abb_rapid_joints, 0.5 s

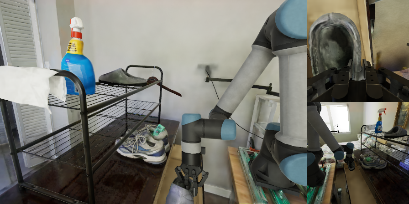R joints -182 -76 145 -149 -76 93, 313 185 -36, -14 25 -96, -98 9 17, 19. Camera 308 691 447, 33 -91 -26, -94 -35 5
MoveAbsJ [-181.6,-76.4,144.6,-149.4,-76.0,93.5], vmax, fine, tool0;
g_MoveTo 18.7;

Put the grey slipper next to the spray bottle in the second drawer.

MoveAbsJ [-180.6,-40.6,138.7,-179.5,-75.9,94.3], vmax, fine, tool0;
g_MoveTo 0.0;
